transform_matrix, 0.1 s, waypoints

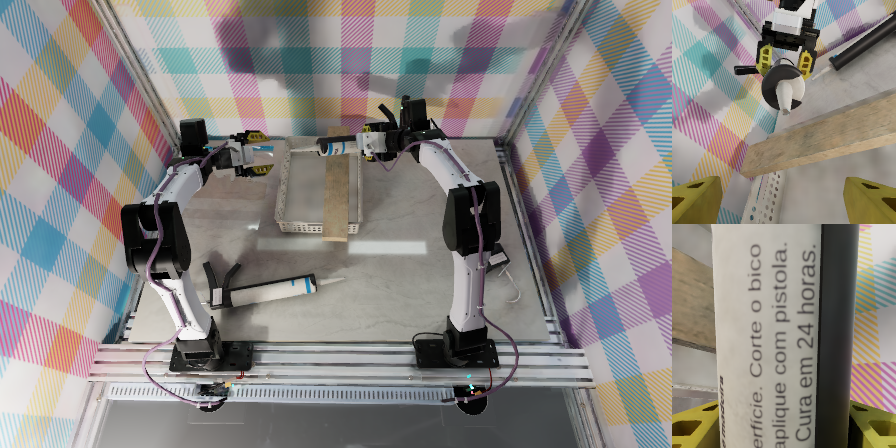R 547 -99 195, 49 68 -55, 70 7 71, 49. L 462 166 252, 28 -94 -17, -80 -13 -59, 60. Camera -189 -9 980, 51 0 -86, -1 -100 -1
right matrix: -0.526 0.697 0.487 0.547 0.728 0.073 0.682 -0.099 0.440 0.713 -0.546 0.195; gripper: 0.049
left matrix: -0.533 -0.798 0.280 0.462 -0.302 -0.130 -0.944 0.166 0.790 -0.588 -0.172 0.252; gripper: 0.060

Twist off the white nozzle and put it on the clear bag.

right matrix: -0.519 0.704 0.485 0.547 0.727 0.065 0.684 -0.099 0.450 0.707 -0.545 0.195; gripper: 0.007
left matrix: -0.529 -0.799 0.285 0.456 -0.307 -0.132 -0.942 0.161 0.791 -0.586 -0.175 0.262
